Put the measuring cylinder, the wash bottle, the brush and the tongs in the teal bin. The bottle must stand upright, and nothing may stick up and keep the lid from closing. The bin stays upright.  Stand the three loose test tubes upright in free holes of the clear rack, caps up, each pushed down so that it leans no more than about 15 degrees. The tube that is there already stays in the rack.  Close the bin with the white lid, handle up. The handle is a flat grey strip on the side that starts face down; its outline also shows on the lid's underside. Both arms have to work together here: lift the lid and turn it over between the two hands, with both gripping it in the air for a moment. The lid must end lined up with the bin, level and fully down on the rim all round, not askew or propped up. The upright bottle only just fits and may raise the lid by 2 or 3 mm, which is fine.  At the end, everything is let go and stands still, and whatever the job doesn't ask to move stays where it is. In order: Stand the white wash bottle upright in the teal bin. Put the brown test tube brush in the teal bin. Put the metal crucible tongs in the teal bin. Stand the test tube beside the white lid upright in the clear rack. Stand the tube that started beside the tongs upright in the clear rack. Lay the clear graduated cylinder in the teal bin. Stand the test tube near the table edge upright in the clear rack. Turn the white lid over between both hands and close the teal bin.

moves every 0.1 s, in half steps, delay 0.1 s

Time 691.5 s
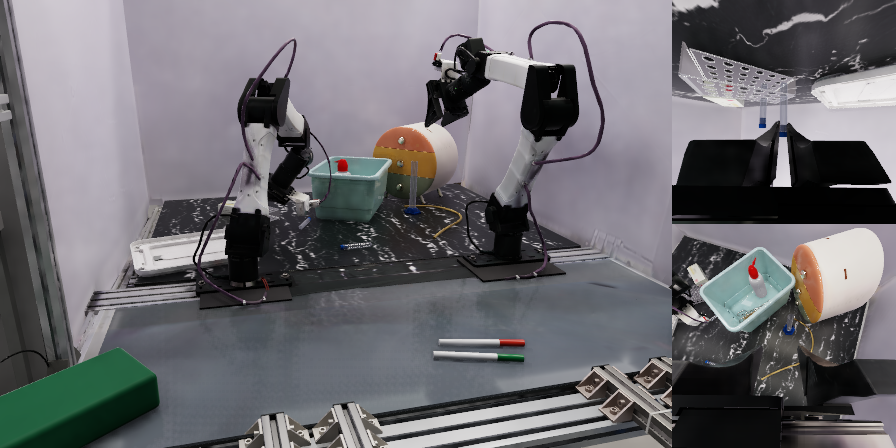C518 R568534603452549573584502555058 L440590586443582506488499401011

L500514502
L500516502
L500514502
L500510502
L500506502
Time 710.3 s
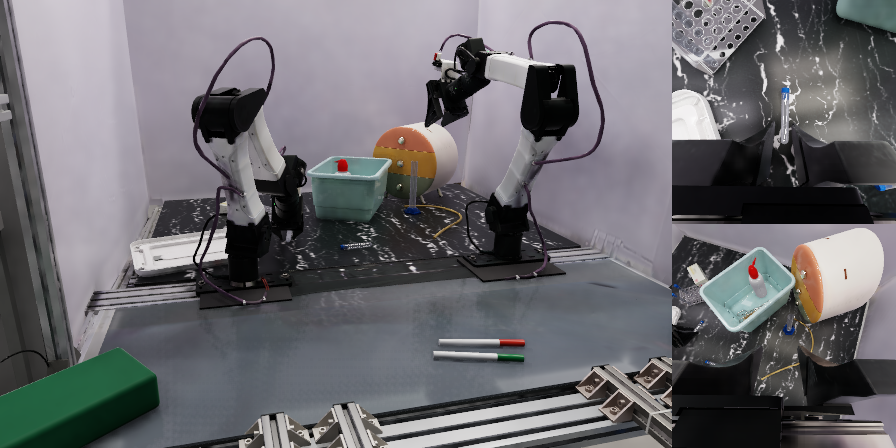C518 R568534603452549573584502555058 L467605565495562578600502505027

L501484510508500497500
L501484510508500497500
L501484510508500497500
L501484510508500497500
L501484510508500497500
L503484510508500497500
L503488508506500499500
L503494504
hold
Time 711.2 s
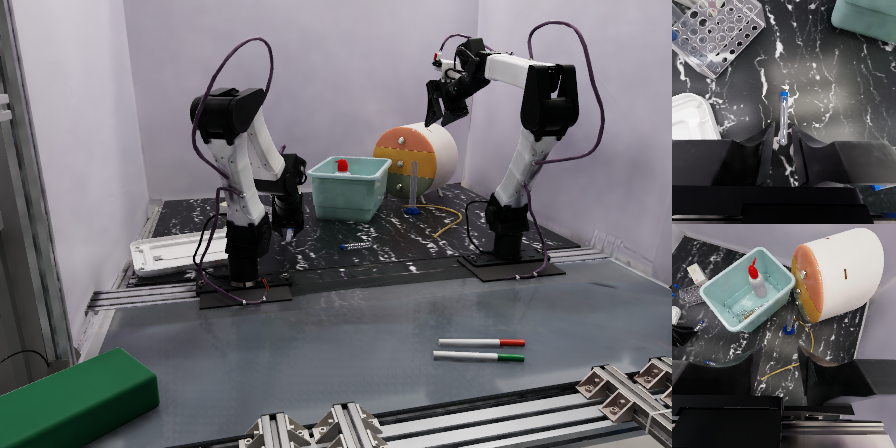C518 R568534603452549573584502555058 L468603566496560580600501505027

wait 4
L499474492
L499448480
L502420469494500501500
L503406465486500500500
L499438478466500501500
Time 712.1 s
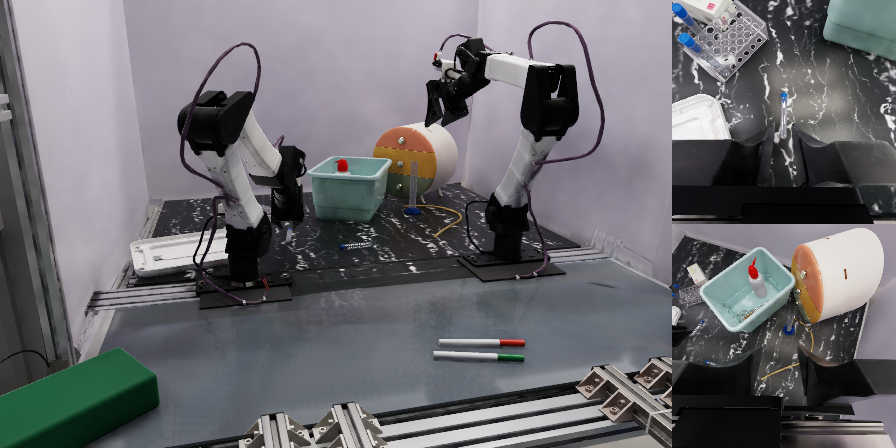C518 R568534603452549573584502555058 L469589565497555583600498505027

L493486483446500504500
L492528485432502504505
L494544485425504501505
L498536484429504496505
L503514490436506493500
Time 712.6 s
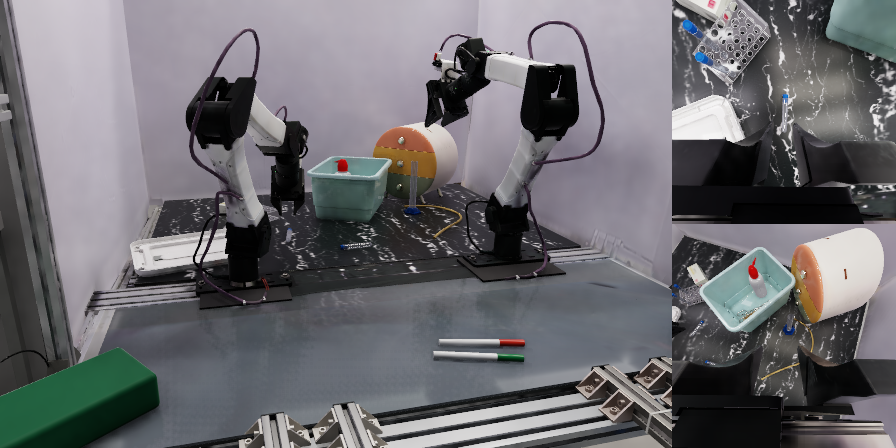C518 R568534603452549573584502555058 L467589567495579561600502506032

L505510491438506493500
L505512489434506493500
L504514485432506494505
L502512484432506494505
L499512482432506494500
